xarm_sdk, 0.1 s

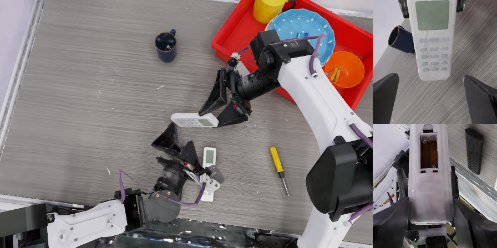R 310 -39 143, -33 74 -58, -29 -67 -69, 49. L 254 21 121, 93 -33 -16, -33 -59 -74, 75. Camera 145 1 756, 22 2 -98, 13 -99 0
right.set_servo_cartesian([310.1, -39.3, 142.9, -130.3, 25.7, 3.5])
right.set_gripper_position(468)
left.set_servo_cartesian([254.0, 20.9, 120.6, -102.0, -41.1, -101.8])
left.set_gripper_position(722)

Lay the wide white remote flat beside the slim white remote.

right.set_servo_cartesian([310.1, -39.2, 142.9, -130.3, 25.7, 3.6])
right.set_gripper_position(333)
left.set_servo_cartesian([259.0, 17.0, 123.6, -99.2, -41.5, -103.1])
left.set_gripper_position(726)
